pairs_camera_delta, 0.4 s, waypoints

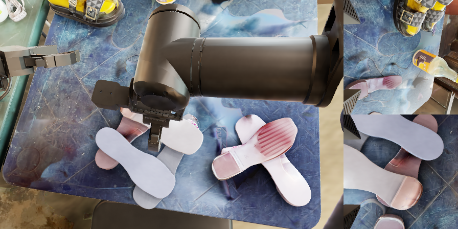R -30 22 674, -3 27 96, 17 -95 27, 108. L -265 -169 687, 64 -31 70, 76 27 -59, 108. Camera 703, -14 -31 -94

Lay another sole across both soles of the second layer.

R: position x=+110 y=+73 z=-41 rotation rx=-4.6 ry=-4.5 rz=-25.6 grip=-1 | L: position x=+101 y=+42 z=+6 rotation rx=-10.8 ry=-17.4 rz=+14.5
